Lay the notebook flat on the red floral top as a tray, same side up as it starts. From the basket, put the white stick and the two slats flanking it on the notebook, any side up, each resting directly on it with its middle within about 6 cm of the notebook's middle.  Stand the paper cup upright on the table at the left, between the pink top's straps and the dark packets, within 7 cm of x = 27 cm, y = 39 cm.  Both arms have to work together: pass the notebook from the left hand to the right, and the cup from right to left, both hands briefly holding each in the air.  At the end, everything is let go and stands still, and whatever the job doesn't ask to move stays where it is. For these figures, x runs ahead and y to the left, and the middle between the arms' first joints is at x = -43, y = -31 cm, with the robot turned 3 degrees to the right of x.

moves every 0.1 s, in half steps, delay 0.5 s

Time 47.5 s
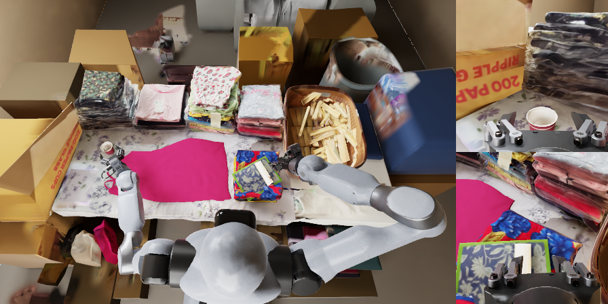C560 R564765404474580554589497546046e623655302 L344803435441530575579500562084e414784292

R636506522494538448493e390470583
R632532516493532454491e407496591
R629550514495528460494
R612586500496520476500
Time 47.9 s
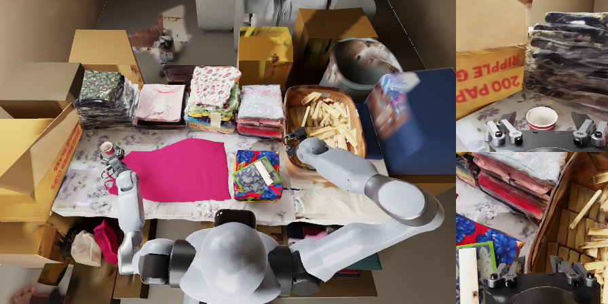C560 R589758412515583553592468524037e609645306 L344803435441530575579500562084e414784292

R590604497497510486500
R575612488496506494500
R565612487
R547584490e540558527
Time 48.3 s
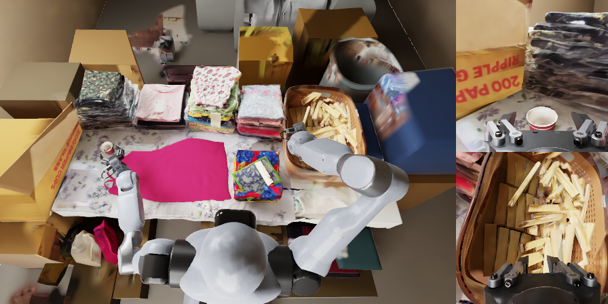C560 R616762415553574542580440505026e594643321 L344803435441530575579500562084e414784292

R533560489e533544516
R516524499
R506508500
hold
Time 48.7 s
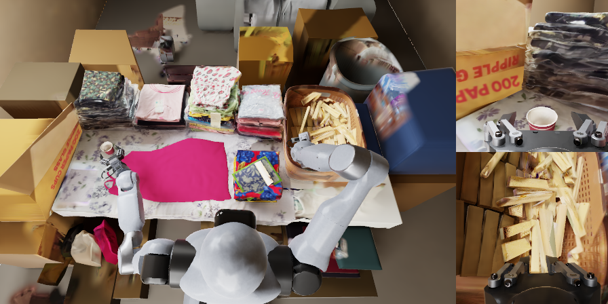C560 R630783415559571539576435502026e596654334 L344803435441530575579500562084e414784292

hold
hold
R515514509
R525528516
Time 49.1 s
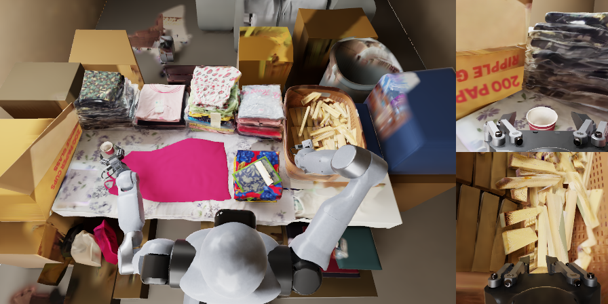C560 R634791413559571538576435503026e600661338 L344803435441530575579500562084e414784292

R529536516
R531534516
R525526512
R519518507
R508510503
R504504500
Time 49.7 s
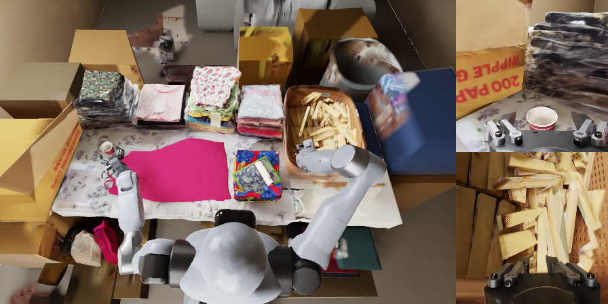C560 R639796417559571539576435503026e601665340 L344803435441530575579500562084e414784292

R502502498500500500481
R500502498500500500481
R498504496500500502487
R497508492498500502494
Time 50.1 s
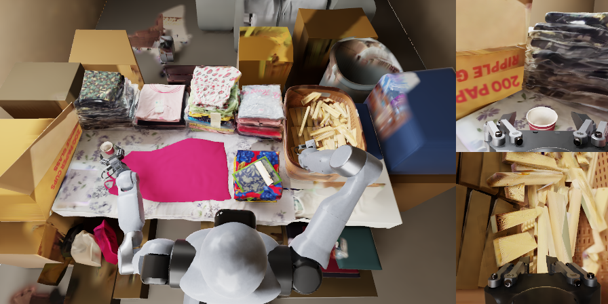C560 R641798418559571539576435502026e602668341 L344803435441530575579500562084e414784292

R497508492498500502494
R497508492498500502494
R497508492
R497508492
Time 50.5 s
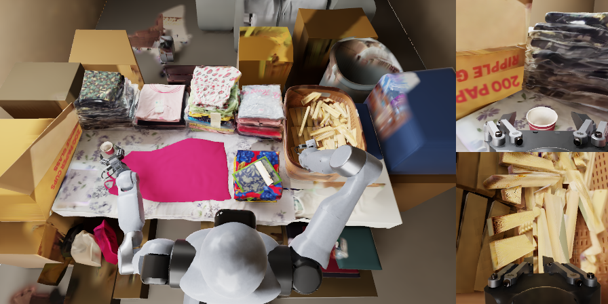C560 R642797419559570540576435502014e602668341 L344803435441530575579500562084e414784292

R497508492
R497508492
R497504492497498508490
R497500492497494514490
R497496492500494520490
R497494492500496522490
R497492492498494530490
R498490496499494536490
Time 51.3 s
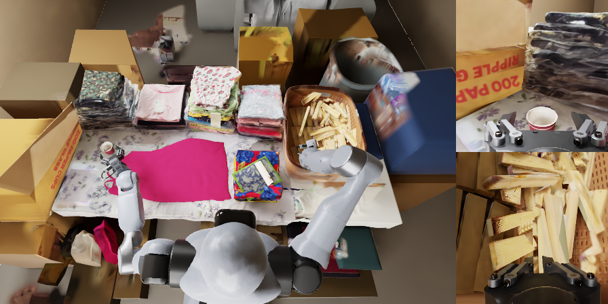C560 R642797419556572540578437503013e604667339 L344803435441530575579500562084e414784292

R500486496499496540490
R500484498499496540490
R504482500498498530490
R506478502500500520490
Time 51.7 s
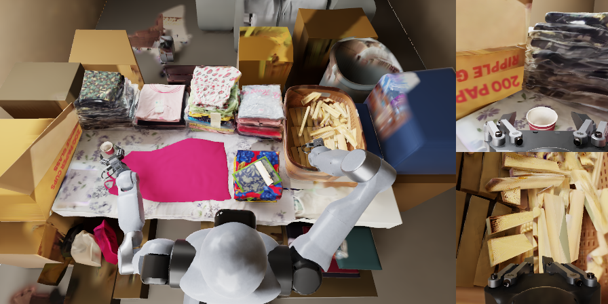C560 R641796419543580542586450507013e610665332 L344803435441530575579500562084e414784292

R500458506501500512491
R500444504500502506491
R481428507
R464422507502500502491
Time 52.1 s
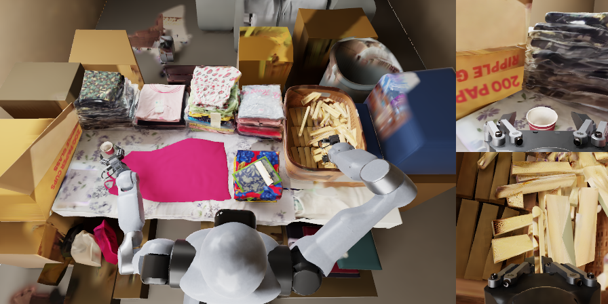C560 R640795417516590541597477511011e618663322 L344803435441530575579500562084e414784292

R438402505
R422388504e438422473
R400390502506494496491e422414474
R391406492507490489491
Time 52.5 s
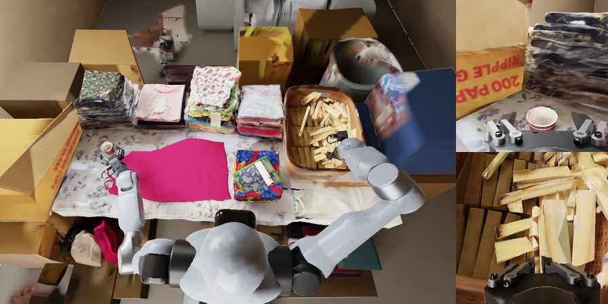C560 R637784418513590541598482510011e617658317 L344803435441530575579500562084e414784292

R376444477509484485491
R360466477513478481491
R353492465513476481491e429456485
R353500463512476479491e431464495
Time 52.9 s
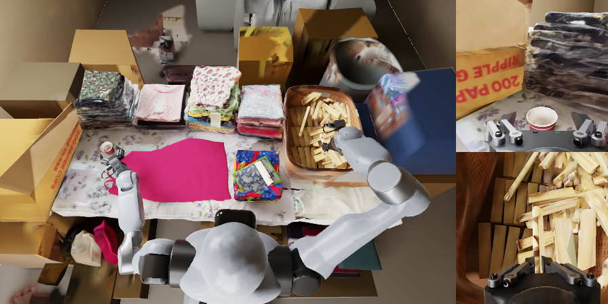C560 R623765419512590543598482511011e610648313 L344803435441530575579500562084e414784292

R356508459512476479491
R351510461512474479491
R368536448509480483491
R381562437507484487491e487526563
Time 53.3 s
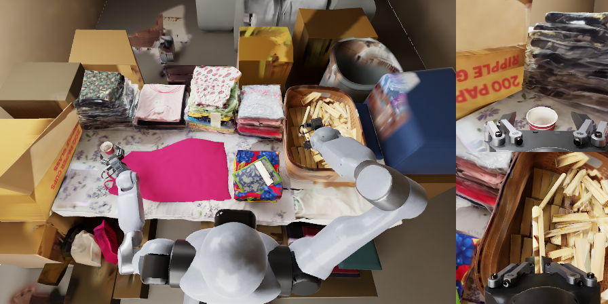C560 R594756415518582554592466521011e594636308 L344803435441530575579500562084e414784292

R412594420501490492491e517554591
R423612416498494498491
R442614418
R448610422e493596613
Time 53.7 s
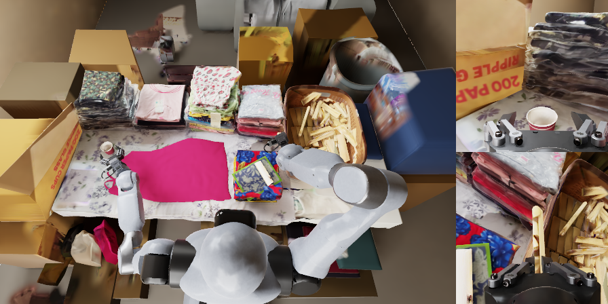C560 R567760407520574564583452529011e584635315 L344803435441530575579500562084e414784292

R463582441e523596591
R470562454
R485526481
R493510492e511518511
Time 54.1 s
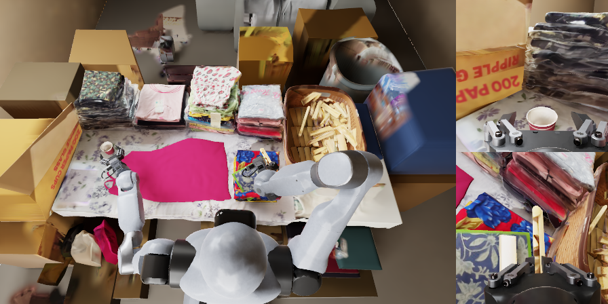C560 R554777394520572566581450531011e581644329 L344803435441530575579500562084e414784292

Re516510503
hold
hold
hold
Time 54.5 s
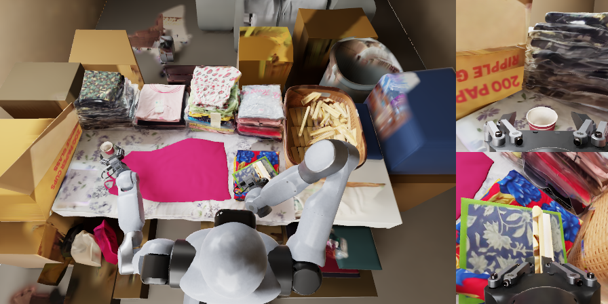C560 R549790386520573565580450532011e580656343 L344803435441530575579500562084e414784292

hold
R500508502
R500520504
R502522504e528544522
